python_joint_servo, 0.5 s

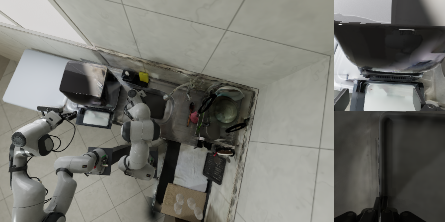R joints -18 37 24 -125 -35 156 42, 534 -117 95, 1 1 -100, -15 -99 -1, 6. L joints 3 -64 6 -159 3 125 8, 355 258 552, 51 0 -86, -4 -100 -2, 89. Camera 252 -401 1514, 15 1 -99, 6 -100 0
right.servo_j([-0.315, 0.654, 0.422, -2.174, -0.614, 2.720, 0.738])
right.gripper.move(0.006)
left.servo_j([0.045, -1.115, 0.112, -2.770, 0.061, 2.173, 0.132])
left.gripper.move(0.089)

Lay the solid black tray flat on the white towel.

right.servo_j([-0.537, 0.167, 0.709, -2.332, -0.273, 2.437, 0.527])
right.gripper.move(0.000)
